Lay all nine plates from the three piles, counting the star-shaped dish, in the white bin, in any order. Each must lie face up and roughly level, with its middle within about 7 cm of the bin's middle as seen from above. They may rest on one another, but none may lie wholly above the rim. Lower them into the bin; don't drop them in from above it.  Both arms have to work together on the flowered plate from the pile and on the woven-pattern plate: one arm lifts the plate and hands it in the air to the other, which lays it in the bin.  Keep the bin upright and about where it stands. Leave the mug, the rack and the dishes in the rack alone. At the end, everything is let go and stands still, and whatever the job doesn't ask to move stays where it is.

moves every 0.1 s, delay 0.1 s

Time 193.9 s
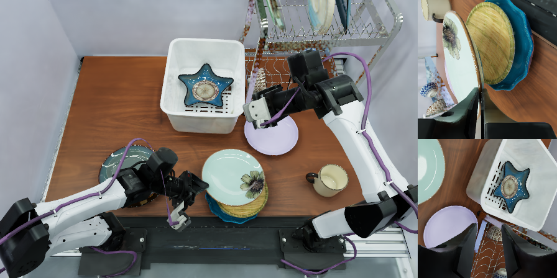C561 R532663364429567521466441573034 L500707328584554492447579471005

R505520425517477512500 L480433525509490492496
R498521435523476513500 L481440521508492493496
R488526456523478513500 L485446516508494494496
R481529473522481511500 L488447516509495493496
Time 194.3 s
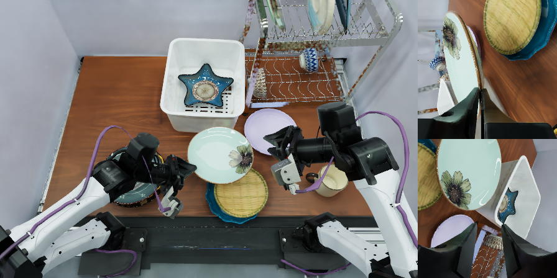C561 R538666337419554521461422549034 L491694336585553506452580464005

R475527494514485509500 L493450514510497493496
R472525507507489506500 L496452513511499492496
R477515512502493504500 L501457510512501492496
R483510511499496502500 L505461508513503491496
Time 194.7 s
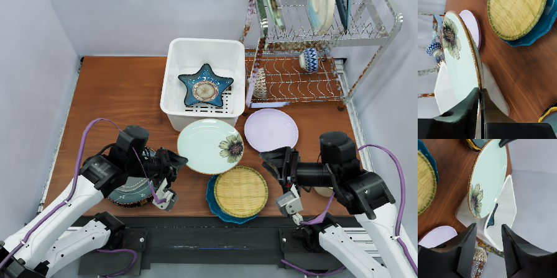C561 R534672332412543520463411527034 L486688339583554512455578458005

R489510509496498500500 L509464505513505491496
R492515507493499499500 L510464506514505491496
R494518506492500498500 L510463507514505491496
R494519505491500498500 L511463507514505491496
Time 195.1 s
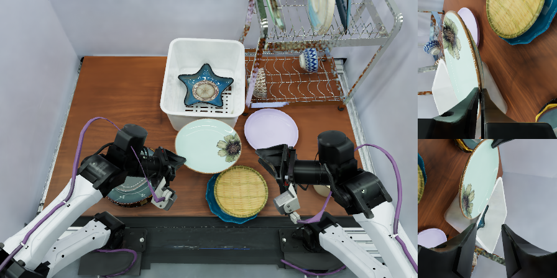C561 R532670333410539520465409522034 L485688339583555511454578456005

R495518504492499498500 L510465507514505491496
R497513503494500498500 L509471506512504492496
R499506501 L507481506509502494496
L504489506506500497496
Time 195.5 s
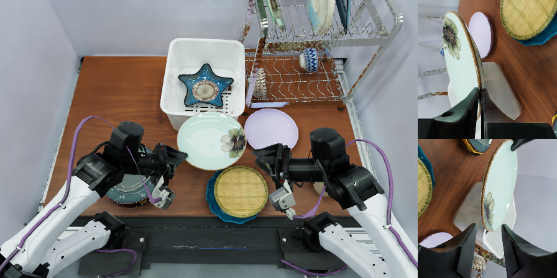C561 R531675334411543517463412529034 L487681339586549512458584465005

L502495506503499499496
L501499504
L500500503
L500502502
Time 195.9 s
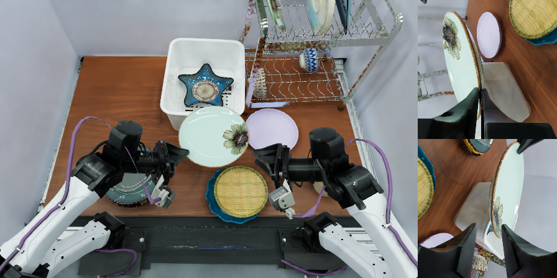C561 R531675334411543517463412530034 L488679340588546514460586469005

L499503502
L499503502
L499503502
L499503501
L499502501
